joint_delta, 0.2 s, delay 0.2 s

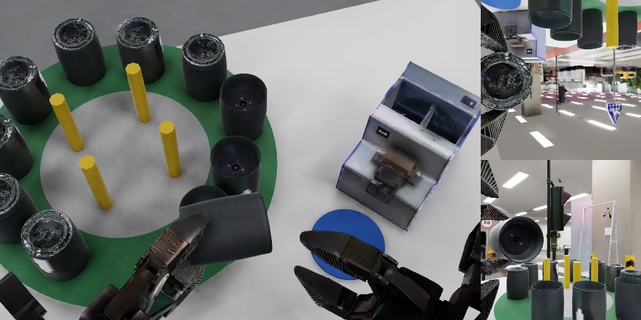R joints 27 -27 -4 -124 -115 38 1, 358 -74 219, 64 77 0, -1 0 -100, 94. L joints 18 17 -6 -122 107 35 8, 394 -2 218, 66 -75 -1, 1 0 100, 69. Camera 122 13 838, 49 -9 -87, -17 -98 0

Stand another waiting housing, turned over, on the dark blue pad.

R417535565531519478456498 L496528480497509471492477
